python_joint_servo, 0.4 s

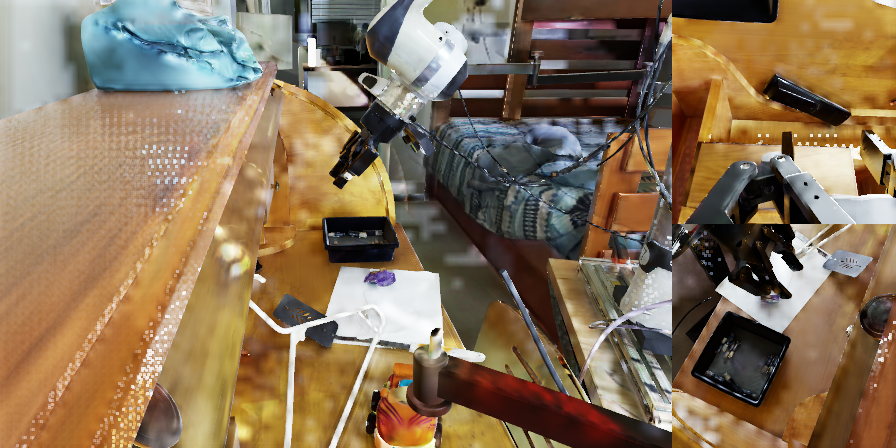R joints -20 6 11 -134 76 163 -101, 596 -94 222, 59 21 -78, -37 93 -3, 48. Camera 375 808 512, 22 -89 -39, -97 -24 0
arm.servo_j([-0.342, 0.109, 0.193, -2.343, 1.321, 2.849, -1.759])
arm.gripper.move(0.048)

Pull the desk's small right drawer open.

arm.servo_j([-0.385, 0.179, 0.208, -2.240, 1.662, 2.793, -2.061])
